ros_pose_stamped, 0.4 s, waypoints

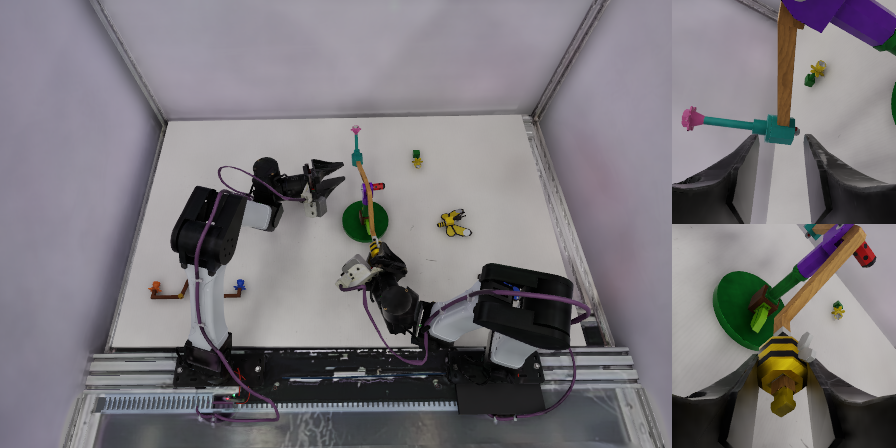R 242 -53 113, 94 32 -10, 30 -68 67, 34. L 448 30 135, 18 -98 0, -49 -9 -87, 33. Camera -150 17 968, 48 2 -88, -1 -100 -3
right_pose: {position: {x: 0.2416, y: -0.0535, z: 0.1134}, orientation: {x: 0.640, y: 0.375, z: 0.657, w: 0.137}}
right_gripper: {position: 0.0341}
left_pose: {position: {x: 0.4481, y: 0.0296, z: 0.1351}, orientation: {x: 0.243, y: -0.665, z: 0.697, w: 0.118}}
left_gripper: {position: 0.0331}

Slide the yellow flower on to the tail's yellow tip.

right_pose: {position: {x: 0.2408, y: -0.0536, z: 0.1131}, orientation: {x: 0.637, y: 0.373, z: 0.661, w: 0.137}}
right_gripper: {position: 0.0000}
left_pose: {position: {x: 0.4567, y: 0.0200, z: 0.1287}, orientation: {x: 0.233, y: -0.670, z: 0.694, w: 0.121}}
